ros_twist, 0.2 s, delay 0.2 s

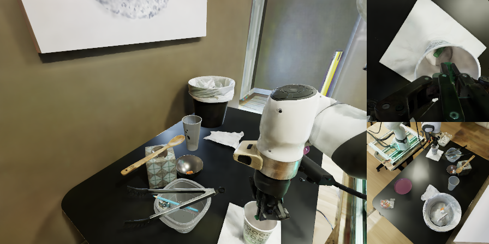R 277 222 119, -1 -1 -100, -79 61 0, 8. Camera 224 581 567, 60 -65 -47, -75 -66 -3

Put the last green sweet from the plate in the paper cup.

twist: {linear: {x: 0.000, y: 0.002, z: -0.030}, angular: {x: 0.00, y: 0.00, z: 0.00}}
gripper: {position: 0.007}
